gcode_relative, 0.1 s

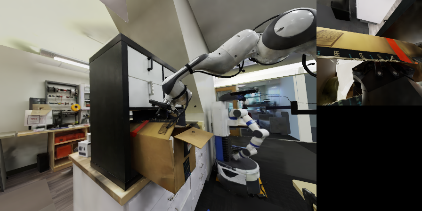R 749 88 236, 31 51 -80, 95 -11 30, 1. Camera 380 524 370, 57 -82 5, -82 -57 -5

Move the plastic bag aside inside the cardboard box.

G91 G1 X-3.4 Y-0.7 Z1.7 A0.0 B0.0 C0.0 S0.0
